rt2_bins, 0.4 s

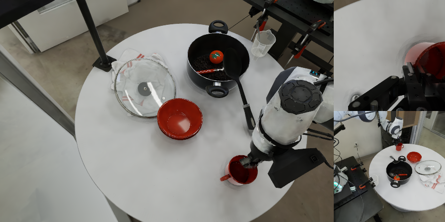R 715 243 88, 5 16 -99, 96 -29 0, 7. Camera 1010 170 758, -30 -33 -90, -73 68 -1

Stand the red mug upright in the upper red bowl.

0 131 48 155 126 123 128 255
